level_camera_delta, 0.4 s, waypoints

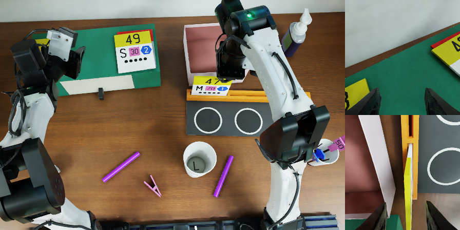R 159 727 404, -2 100 8, -5 8 -100, 35. L -271 708 478, 27 42 87, 93 12 -35, 41. Camera 897, 1 93 36, 100 -1 0

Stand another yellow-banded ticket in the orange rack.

R500500500500500500501 L407524573465453493501
